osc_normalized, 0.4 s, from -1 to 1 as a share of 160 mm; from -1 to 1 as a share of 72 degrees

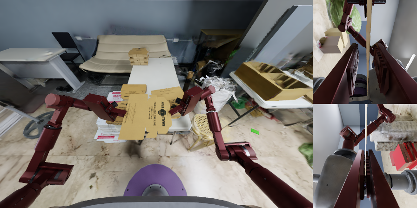R 423 -81 284, -54 84 -1, 1 -1 -100, 1. L 418 153 278, -24 -97 0, -1 0 100, 16. Camera 185 -2 637, 63 -1 -77, 0 -100 1

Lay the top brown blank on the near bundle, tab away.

[-0.007, 0.001, -0.002, -0.002, -0.002, 0.003, 1.00, -0.002, 0.000, 0.001, 0.000, 0.000, 0.000, 1.00]
